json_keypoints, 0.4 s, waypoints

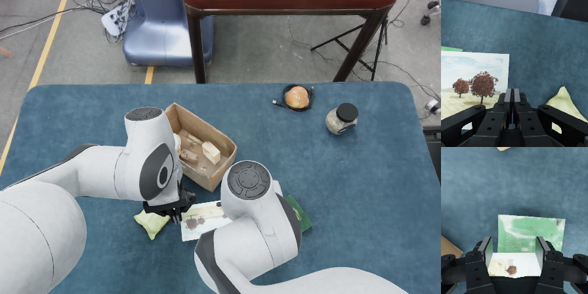R 372 -65 112, 0 0 -100, -99 -16 0, 46. L 363 96 117, -45 -9 -89, -21 98 1, 1. Camera 247 -25 866, 39 1 -92, 1 -100 0
{"right": {"points": [371.9, -65.9, 232.5, 404.3, -60.3, 112.4, 338.9, -70.7, 112.5]}, "left": {"points": [416.9, 106.3, 223.7, 360.8, 106.3, 117.1, 365.2, 85.4, 116.9]}}

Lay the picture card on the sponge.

{"right": {"points": [363.1, -121.3, 232.7, 396.5, -119.5, 112.8, 330.5, -121.4, 112.6]}, "left": {"points": [431.7, 34.7, 222.3, 375.4, 41.4, 116.1, 377.1, 21.5, 115.8]}}
